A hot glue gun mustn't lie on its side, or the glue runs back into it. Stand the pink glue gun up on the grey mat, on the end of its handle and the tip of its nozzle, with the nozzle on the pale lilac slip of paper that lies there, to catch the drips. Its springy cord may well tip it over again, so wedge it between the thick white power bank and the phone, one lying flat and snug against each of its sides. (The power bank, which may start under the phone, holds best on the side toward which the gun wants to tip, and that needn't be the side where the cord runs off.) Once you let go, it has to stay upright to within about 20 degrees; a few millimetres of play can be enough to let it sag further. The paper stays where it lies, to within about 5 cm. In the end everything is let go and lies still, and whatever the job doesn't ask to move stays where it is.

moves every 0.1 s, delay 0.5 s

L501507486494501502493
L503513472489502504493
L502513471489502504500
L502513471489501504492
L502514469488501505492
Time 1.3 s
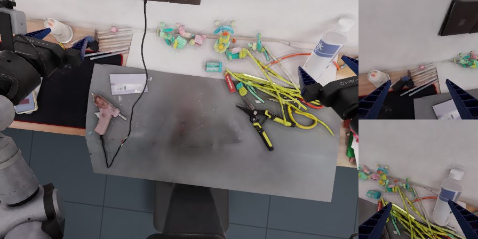C587 R578625285480558579597500525104e606598170 L420629306523560576596497474103e409609193

L503513471489502504500
L502513471489502504492
L503515468488502504492
L503514471489502504500
L503514471488502504492e485490496
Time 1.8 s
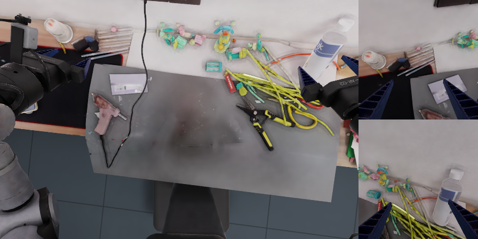C587 R578625285480558579597500525104e606598170 L421637291519577561596499472090e406608191

L503514468487502504492e482486496
L502514470488503505500
L503514470489502504492
L503513470489502504492e487488498
L502513472489502504500e483484499
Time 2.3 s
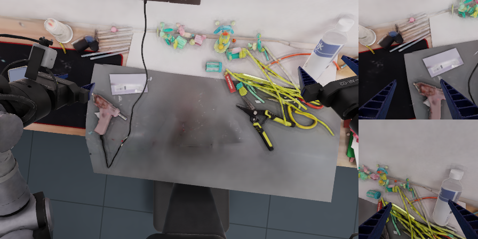C587 R578625285480558579597500525104e606598170 L422644275515589543595499469079e403607189

L500508483493502503500
L501506486495501502493
L501506486495501502493e489488501
L501507486494501502500e486483502
L500505489495501502500
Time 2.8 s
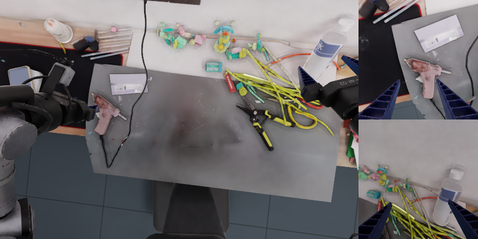C587 R578625285480558579597500525104e606598170 L423651259508597523594500466068e396601189

L501504491497501501500
L501503492497500501500e491487502
L501503492497500501500e488482504
L500503495498501501500
L501503494497501501500
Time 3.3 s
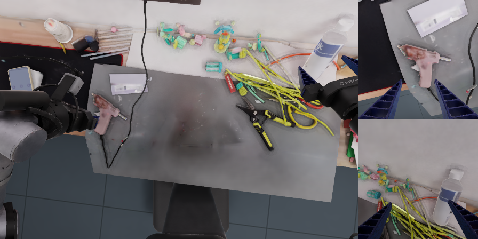C587 R578625285480558579597500525104e606598170 L423654253505599514593500464062e392596190

L501502495e493487504
L500501497e493488503
hold
hold
hold
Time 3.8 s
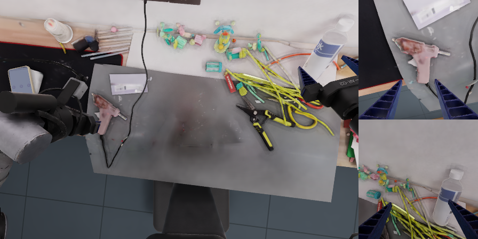C587 R578625285480558579597500525104e606598170 L424656249503600509593500464062e389591191

L503515496500501500493
L504526493500501500493
L504525491
L502520495e500501498
L502518497e500500500
L499515498
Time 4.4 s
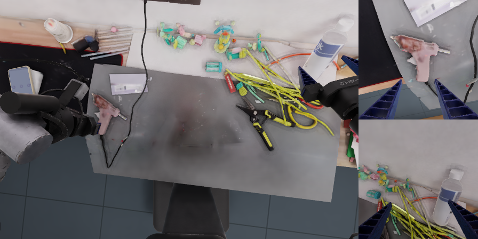C587 R578625285480558579597500525104e606598170 L424658248503600509593501463059e388589191

L500511499
L501510499
L501509500
L501508501
L500508501
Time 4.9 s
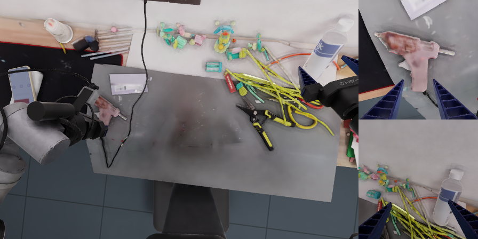C587 R578625285480558579597500525104e606598170 L425668246503600509593500463055e389592189

L500508501
L500507501
L501505500
L500502500500500500460
L500501500500500500460
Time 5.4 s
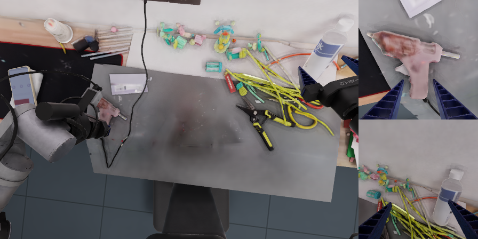C587 R578625285480558579597500525104e606598170 L425673246503600508593500463055e390593188

L500501500500500500460
L500501500500500500467
L500501500500500500467
L500500500500500500467
hold
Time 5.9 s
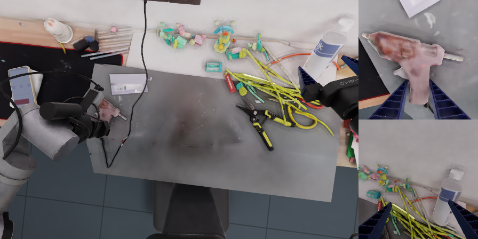C587 R578625285480558579597500525104e606598170 L425675246503600508593500463034e390594188

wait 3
L507493499
L515485498
L527488500500502500490
L535495502
L535498501
L534497502501502500490
L535498502
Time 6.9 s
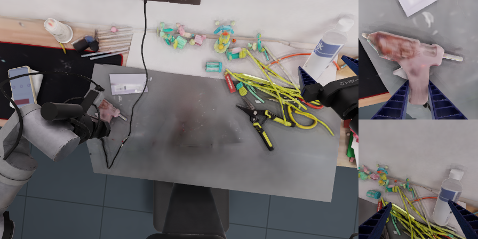C587 R578625285480558579597500525104e606598170 L428672245503600508593500463034e392595190

L534498502500502499490e513502520
L533498501e512500521
L533498502500502500490
L533498501
L533498502
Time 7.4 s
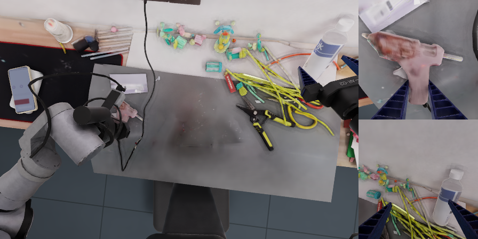C587 R578625285480558579597500525104e606598170 L446671245503600508592501461034e399600196

L534498502500501500490e519499521
L530498502e514495521
L528495503501501496490
L530494502500499493490
R489503492497499507500 L523491503499496489490
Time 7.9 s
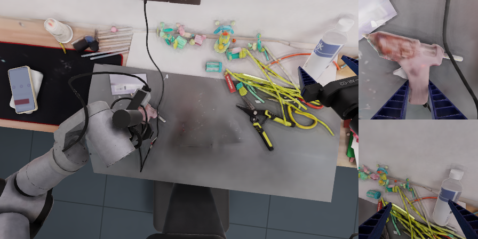C587 R578625285480558579597500525104e606598170 L463671245504600507591500459034e409603205

R477505484495498514500 L515489505499495486490e486494495
R475506482494499516493 L507488506500494484490e478494489
R475506482494499516493 L506487506500493483490
R475506482494499516493 L505488504499493483490
R475506482495499516500 L505487505499493483490
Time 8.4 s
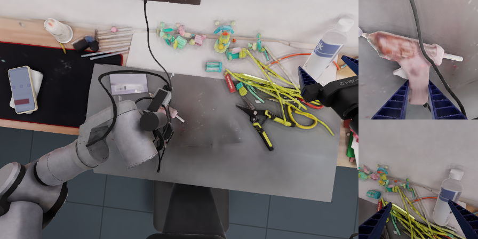C587 R576625284476558578597505526104e605598169 L479669245514599507591490460034e414603209

R474506482495498516494 L504487505499493483490
R475507482494498516495 L504487506499493483490
R475507482493499516494 L504488506499492484490
R475508482493499516500 L504488506499492484490
R474508482494498516495 L504488505499493483490
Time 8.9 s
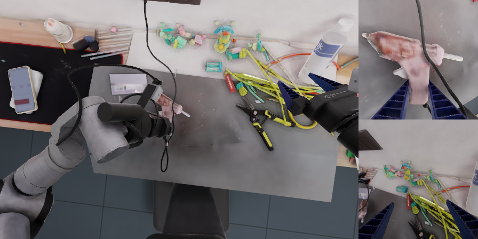C587 R562628274456555571589537526095e602601164 L483663247543590507587461471034e406603202

R475508482494498516500 L503488506499493483490
R474507482494499517494 L504487506499493483490
R474508482493499517495 L505487506498492483490
R474508481493499516494 L505487506498492483490
R475508481494498516500 L505487505499493483490
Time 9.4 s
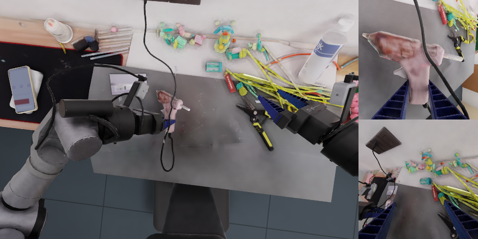C587 R547631265438546564573564524087e596605158 L487657250568572512573434483034e402605191

R474507481493498517495 L505487506499493483490
R474508481493499516500 L505488506498493483490
R474507481494498516494 L504487506499493482490
R474508481493498517495 L504487506499492482490
R485506489495499509500 L502493503498495490490
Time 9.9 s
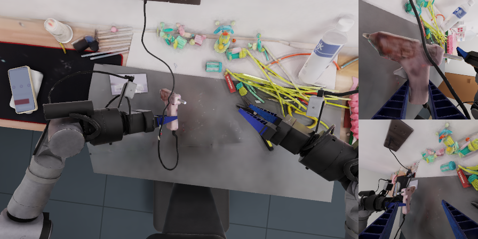C587 R533634256424530558548585519079e588609153 L490650252585548520550414493034e404609181

R487505490496499508500 L502493503499497492490
R484503489497499510500 L503489504500496489490
R483505488496499510500 L503491503499496489490
R491503493497499506500e503498499 L500495502499498494490
R493503494497499505493e506498500 L500495502500498495490
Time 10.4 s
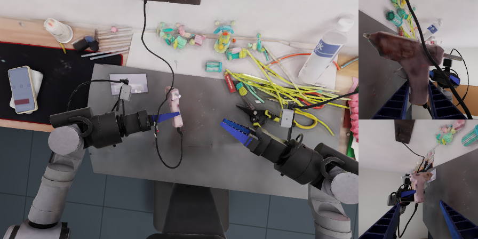C587 R521637248417514553523597511072e578613150 L493645254593524529525403500034e411615174

R492504493498499504493 L501493502500498494490
R491503494498500505500 L502494501499498494490
R493502495498500504500 L501494502500498495490
R494502496498499503500e504499500 L501495501500499496490
R494501496499499504500e506498501 L500495501500499496490
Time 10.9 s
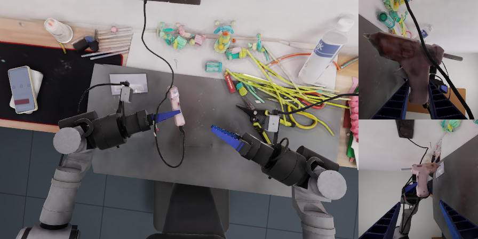C587 R515638244414505552509599507069e575614149 L494642255593511534511401502034e416617172

R495502496499500503500 L500494501500499496490
R495502496498500503500 L500495502500499496490
R496501497 L500495502501499497490
R498501498 L500496501
Re504499501 L500496500
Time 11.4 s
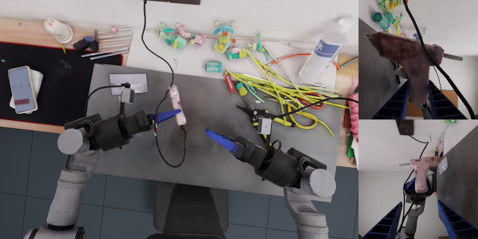C587 R511639242414499551502600505066e575614148 L495641256593504537503400503034e419618171

Re504499501 L500496500
L500496501
L500497501
hold
hold
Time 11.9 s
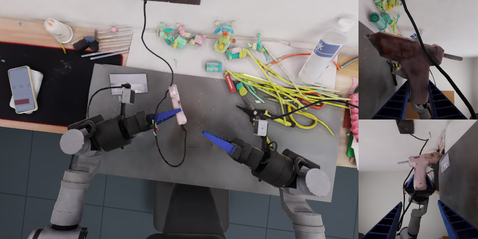C587 R509639241414497551499600503066e575614148 L495640256592501538500400503034e420619170

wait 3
R487500508500500500494
R476499515500499500494
R475496514
R480497512501500501495
R482498510501500501495
R485499508e505501511
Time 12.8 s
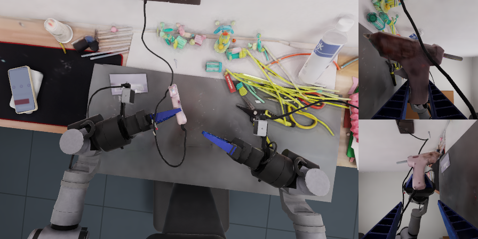C587 R508640242414498551500600503064e575614150 L495639256592500538499400503034e420619170

R489499506e508500510
R490501503500499499495
R492499504500500500495
R493499504
R493499503
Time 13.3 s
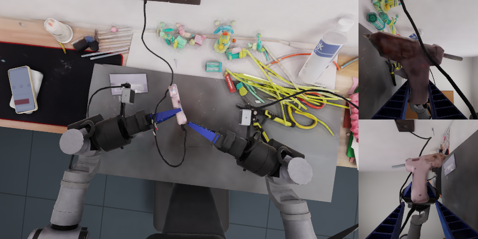C587 R498638249414496551498600504057e572617155 L495639256592500538499400503034e420619170

R494499503e506500507
R494499503e507499507
R495501501
R497500501500499500460
R499500501500500500460
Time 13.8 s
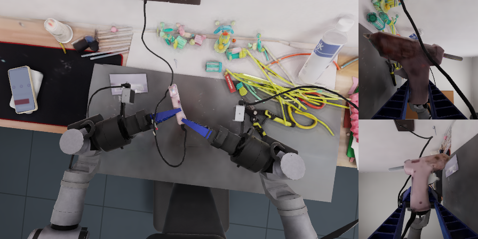C587 R494639250414497551499600504053e573617158 L495639256592500538499400503034e420619170

R499499500500500500462
R499499500500500500466
R500499500500500500466
R500499500500500500466
hold
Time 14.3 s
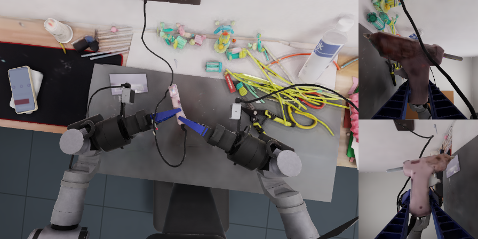C587 R492639251414497550499600504035e574617160 L495639256592500538499400503034e420619170

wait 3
L500501499500500500514
hold
L500501500499500500496
L500501500499500500489
L500500500500500500494
hold
hold
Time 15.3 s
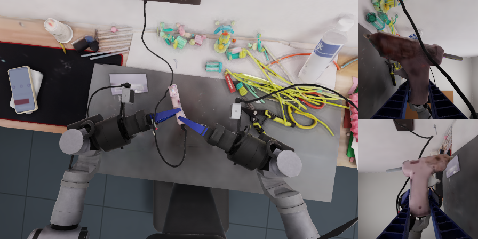C587 R492639251414497551499600504035e574617160 L495639256592500538499400502046e420619170

hold
L492501497500500500518
L485502493500500500518
L475503490500500500510
R500500499 L469503487
L475502491
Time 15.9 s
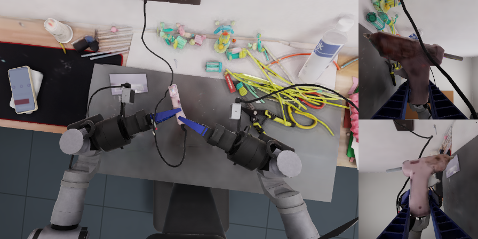C587 R492639251414497551499600503035e574617160 L495639256592500538499400503035e420618170

R502501499502499498490e508498503 L475502495499499503500
R504502499503499497490e510497503 L469502496499499506500
R504501499503499497490 L471501497500499505500
R505501498504499497490 L472501500499500507507
R507502498505499495490 L467502504499499511507
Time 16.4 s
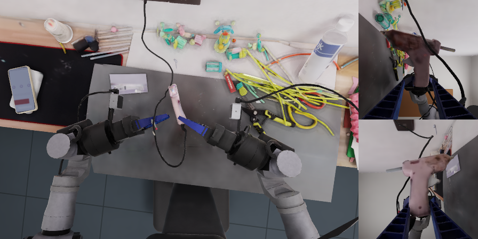C587 R492638251414497551499600504035e575617160 L484641251593501538499400503052e415616167

R508503498505499495490 L465501506500499512500
R510503498506499494490 L467502505499499512506
R512504497507498493490 L466502506499499512505
R512503497508498492490 L466501506499499512500
R512503497508499492490 L465501506499499512505
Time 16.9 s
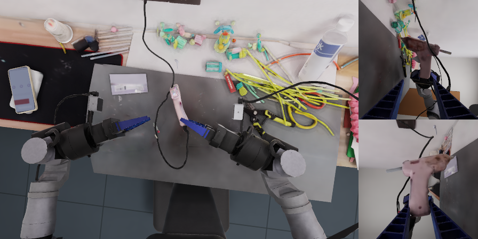C587 R495639250412500548505599510035e578616161 L468642251591514539513401505058e407612165

R513503497508499492490 L465501506499499512505
R514504496508498492490 L466502506498499512500
R514504496509498491490 L466502506499499512506
R514505497509498491490 L465501506499499513505
R513504497508498492490 L466502506498499512500
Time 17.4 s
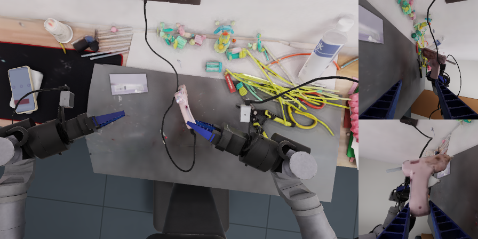C587 R500641248411505546518596524035e583614160 L450644255585534540535406507065e397604166

R513504496508498492490 L467501506499499512505
R514503496509498491490 L465502506499499512505
R514503496508498491490 L465501506499499512500
R513504496508498492490 L465501506499499512505
R513504497509498492490 L465501506499499512505
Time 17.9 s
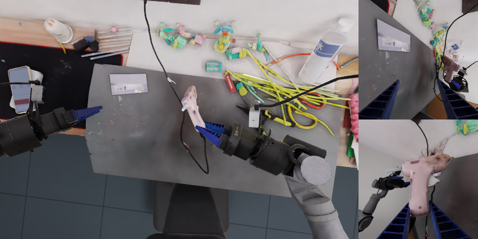C587 R507643246411512544531587539035e587611158 L432646258574554541555417510072e389595169

R514504497508499492490 L466501506498499512500
R514504496508499492490 L466501506498499512506
R514504496509498491490 L466502506499499512505
R513504497509498491490 L466502506499499512500
R508502499504499495490e496501493 L466501506499499512505
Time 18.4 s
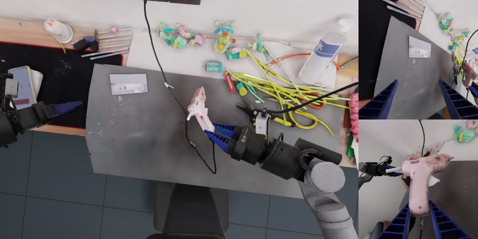C587 R513645244412520542542573554035e591608155 L413648261559570541572432512080e384588172

R503500500e493504495 L466501507499499512505
R500498501 L466502506498499512500
L466502506499499512506
L466501507499499512505
L466501506499499512500
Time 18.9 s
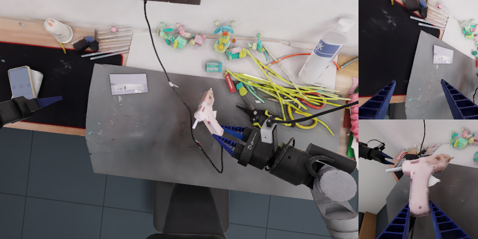C587 R519648242413527542550559564035e593606153 L395649265540582540586451515087e381582176

L466501507499499512505
L466502506498499512505
Re493504497 L469501507499499511500
Re493504497 L481499505500500507500
L485500503500500505505
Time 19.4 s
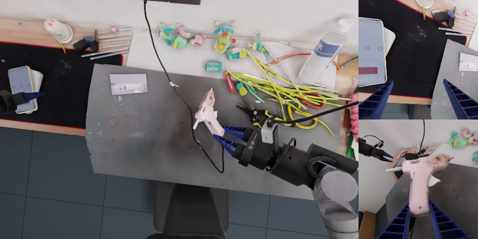C587 R519647242413527542550559564035e592607152 L376650268520590539594472518094e379577181

L483500504499500506505
L484500504499500506500
L488499503500500505500
L490500502500499504500
L492499502
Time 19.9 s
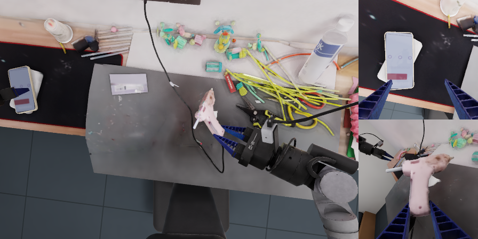C587 R519647242414527543550559563035e590607151 L363651270504593538597488520100e379575185

Re493504498 L494499503500500502500
Re493504497 L494500502
L494500502500500502500
L495500502500500502500
L497500502500500502500
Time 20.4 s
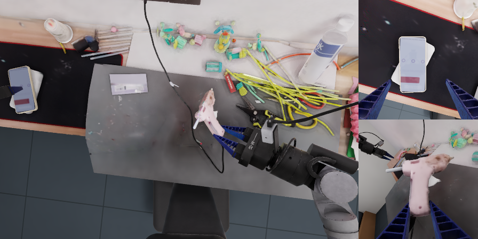C587 R519647242414527542550559564035e590607151 L356652271496593537598496521103e380575187

L498500502
L500499502
L501499502
hold
hold
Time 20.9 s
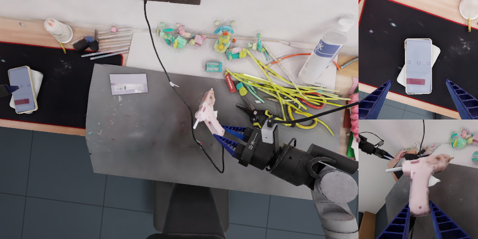C587 R519647242414527543550559564035e589608151 L353652272492593536598500521103e380575188

L501514505
L500527509
L501529508500501499500
L499522506
L499519503
L500516502
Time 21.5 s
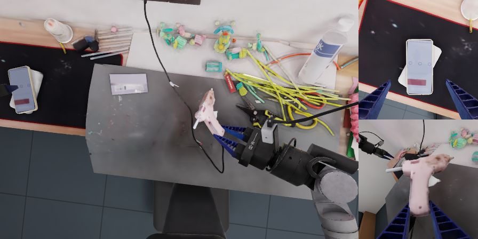C587 R519647242414527542550559564035e588608151 L353654273492593537598501520103e381576190

L500511502
L500509501
L500508501
L500508500
L500507501
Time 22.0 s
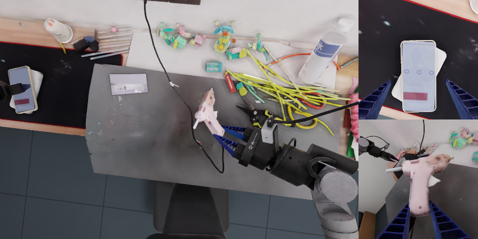C587 R519647242414527542550559564035e588608151 L353666276493593537598500519103e385582196

L501507500
L501507501
L500505500
L500502500500500500460
L500500501500500500460
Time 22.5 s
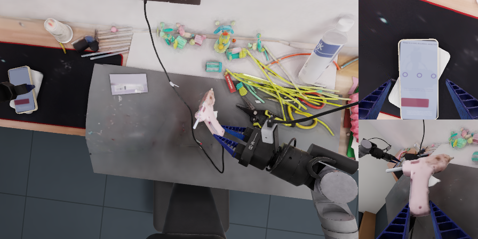C587 R519647242414527542550559564035e588608151 L352670276493593537598500520103e387584198

L501500501500500500460
L501500500500500500460
L501500500500500500460
L500500500500500500460
hold
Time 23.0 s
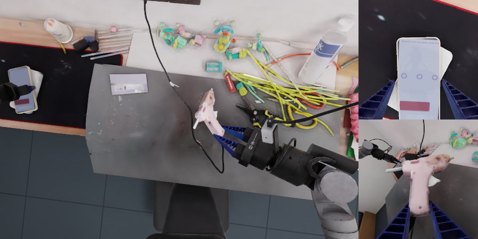C587 R519647242414527542550559564035e588608151 L352672276493593537598500520074e388585199

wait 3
L508489497
L515478495500501500490
L524483495500503501490
L532495494500503500490
L537501492500504500490
L521499496
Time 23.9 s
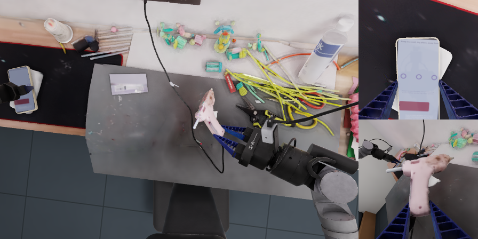C587 R519647242414527542550559564035e588608151 L354671275493593536598499521075e387584196

L522498497
L528498495500502500490
L536500493500504500490
L522499496
L523499496
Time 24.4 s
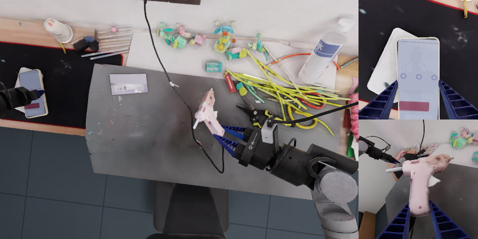C587 R519647242414527542550559564035e588608151 L368667272494593536599500517075e383583186

L529499495500502500490
L537501493499503499490
L523501495e504508496
L524500496500502500490e504509495
L529499495501502500490
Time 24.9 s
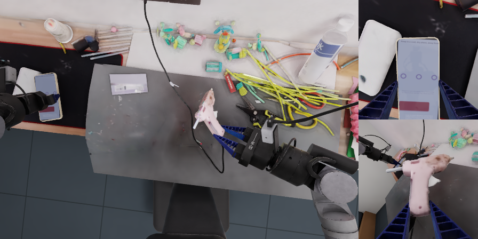C587 R519647242414527542550559564035e588608151 L381667269494593537599500515075e382584182

L538499494501503499490
L523500495
L524500496500502500490
L529500494500502501490
L539500494500503499490
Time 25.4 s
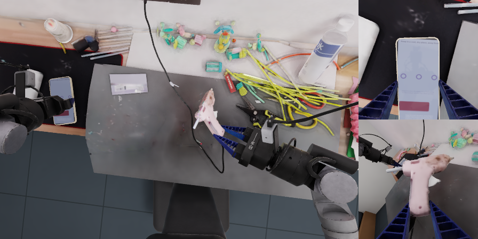C587 R519647242414527542550559564035e588608151 L396667265496593536599499512075e384587180

L524499497
L524499497500502500490
L530499495500502500490
L538499494500503499490
L523499497
